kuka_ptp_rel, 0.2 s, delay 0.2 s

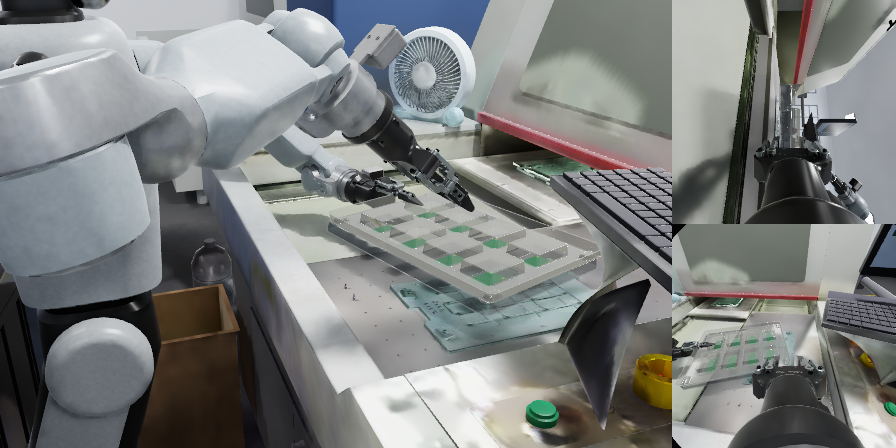R joints -99 -7 83 135 135 -32 55, 472 -252 270, 74 7 -67, 9 -100 0, 39. L joints 156 47 -79 -65 -152 37 59, 586 91 113, 30 -95 0, 0 -1 100, 40. Camera 67 -944 555, 30 88 -37, 95 -33 -1

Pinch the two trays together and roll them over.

R: GRIP(40.2)
L: PTP_REL {A1 0.74, A2 0.51, A3 0.03, A4 0.93, A5 0.17, A6 -0.03, A7 0.61}
L: GRIP(0.0)
